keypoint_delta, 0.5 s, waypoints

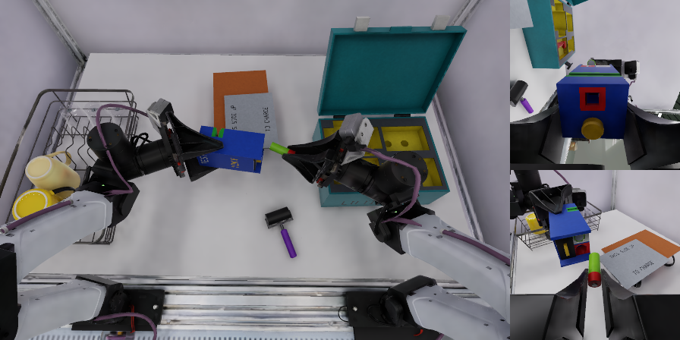R 71 507 277, -88 -10 46, 45 4 89, 17. L -73 504 276, 92 4 39, 3 -100 3, 60. Camera 728, 0 90 43, 100 0 0

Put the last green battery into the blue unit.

R497500500506499511492498484 L500500500499520499501480500
